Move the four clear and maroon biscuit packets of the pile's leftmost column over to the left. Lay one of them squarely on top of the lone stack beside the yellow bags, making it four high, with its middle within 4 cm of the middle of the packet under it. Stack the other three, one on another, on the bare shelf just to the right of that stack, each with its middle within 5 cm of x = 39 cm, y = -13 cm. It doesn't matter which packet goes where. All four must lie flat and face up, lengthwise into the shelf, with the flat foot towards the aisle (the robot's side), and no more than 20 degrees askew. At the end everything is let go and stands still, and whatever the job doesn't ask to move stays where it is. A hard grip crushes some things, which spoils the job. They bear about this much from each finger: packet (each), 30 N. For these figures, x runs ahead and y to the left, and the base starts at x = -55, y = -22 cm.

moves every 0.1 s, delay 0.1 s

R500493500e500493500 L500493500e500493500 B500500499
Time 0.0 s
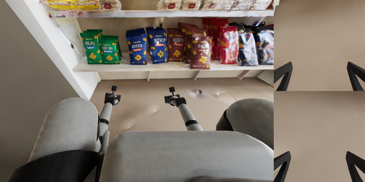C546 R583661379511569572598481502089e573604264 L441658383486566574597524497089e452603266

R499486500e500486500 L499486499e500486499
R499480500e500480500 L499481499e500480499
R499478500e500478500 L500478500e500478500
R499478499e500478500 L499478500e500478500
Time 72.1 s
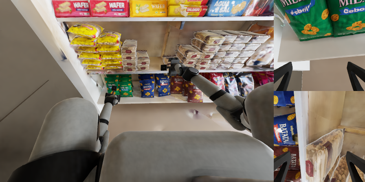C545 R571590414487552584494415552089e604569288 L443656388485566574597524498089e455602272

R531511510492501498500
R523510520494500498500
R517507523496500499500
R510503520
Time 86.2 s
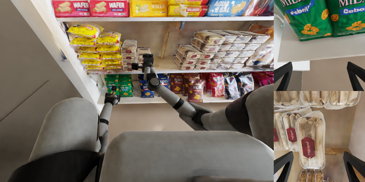C545 R517566405489501599500400501081e575586294 L443656388485566574597524498089e455602272

R499492528
R499497526
R498497517
R496494513
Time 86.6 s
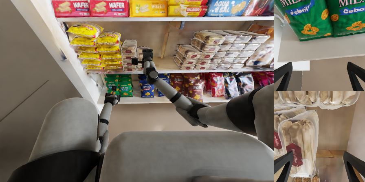C545 R517563414489501599499400501081e571583299 L443656388485566574597524498089e455602272

R498495513
R500495513
R498495511
R498495509
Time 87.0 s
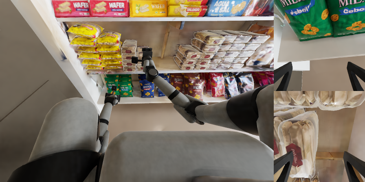C545 R517563419489501599499400501081e569581301 L443656388485566574597524498089e455602272

R499495508
R499496508
R499496508
R499495507
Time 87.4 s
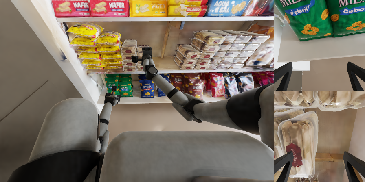C545 R517563422489501599499400501081e567580303 L443656388485566574597524498089e455602272

R499495504
R499495502
R499496501
R499496501
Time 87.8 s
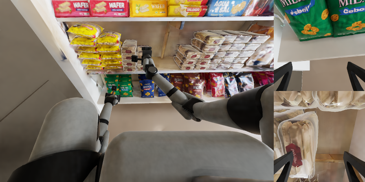C545 R516563423489501599499400501081e566579303 L443656388485566574597524498089e455602272

R500495501
R500496501
R500496500
R500497500
hold
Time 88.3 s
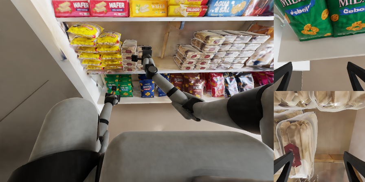C545 R516562423489501599500400501081e566579303 L443656388485566574597524498089e455602272

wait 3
R502499486500500500509
R503498472500500500509
R505500467493499499506
R508510473487498497500
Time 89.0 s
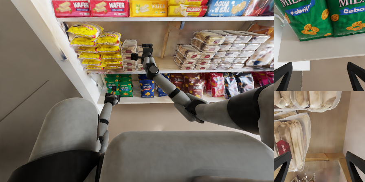C545 R516557417487500599502400500089e570580302 L443656388485566574597524498089e455602272

R510504479488499497500
R505502488493499498500
R501505489493499498500
R501503489493499499500
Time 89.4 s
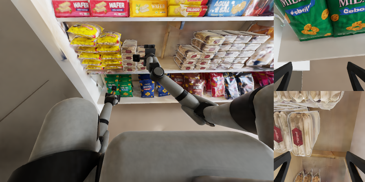C545 R519559410486513598499401512089e578580299 L443656388485566574597524498089e455602272

R501500488493499499500
R501501490494499499500
R501502491495499499500
R501503491495499499500
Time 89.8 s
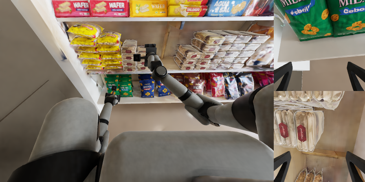C545 R520558406485519597497402519089e581578298 L443656388485566574597524498089e455602272

R501503491494499499500
R501502491495499499500
R500502495497499500500
R499504497
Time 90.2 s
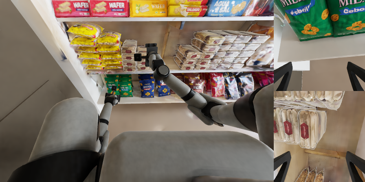C545 R521557404484524596496403524089e584577298 L443656388485566574597524498089e455602272

R499504499
R500504499
R500504499
R500504498
R500503499
R499502499
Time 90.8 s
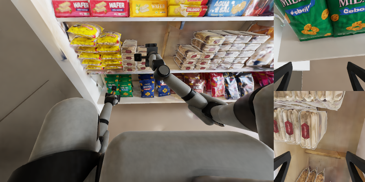C545 R521558403483525596496403524089e584577298 L443656388485566574597524498089e455602272

hold
hold
hold
hold
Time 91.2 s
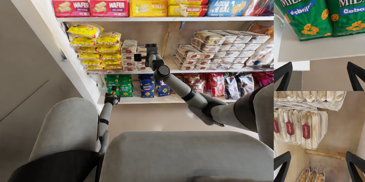C545 R520558403483525595496403525089e584577298 L443656388485566574597524498089e455602272

hold
hold
hold
hold
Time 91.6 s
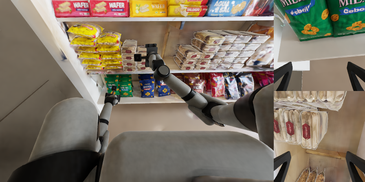C545 R520558403483525595496403525089e584577298 L443656388485566574597524498089e455602272

hold
hold
hold
hold
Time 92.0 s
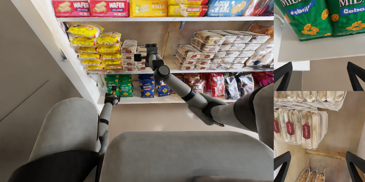C545 R520558403483525595496403525089e584577298 L443656388485566574597524498089e455602272

hold
hold
hold
hold
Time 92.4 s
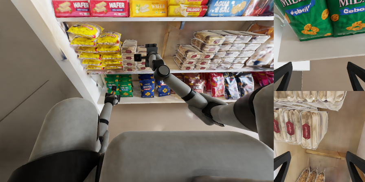C545 R520558403483525595496403525089e584577298 L443656388485566574597524498089e455602272

done
